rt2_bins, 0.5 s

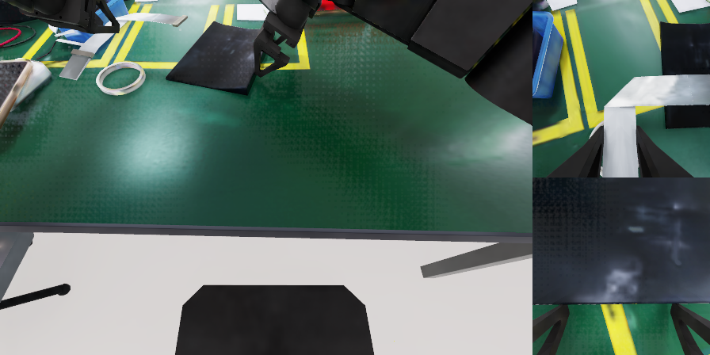R 683 25 20, 11 43 -90, 96 -26 -1, 100. L 653 306 97, 61 -18 -77, -28 -96 0, 31. Base. Camera 220 27 321, 50 0 -87, 0 -100 0

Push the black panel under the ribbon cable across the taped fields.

0 129 127 127 128 128 127 0 128 128 128 128 128 128 186 128 128 128
